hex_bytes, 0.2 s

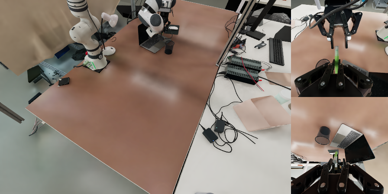R 113 634 1120, 15 63 76, -98 -1 21, 42. L 135 668 1169, -16 79 -60, -97 -1 25, 14. Camera 878, -1 83 56, 100 2 0

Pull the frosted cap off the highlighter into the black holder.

8048037FB80080080083F800800800800800800FF1
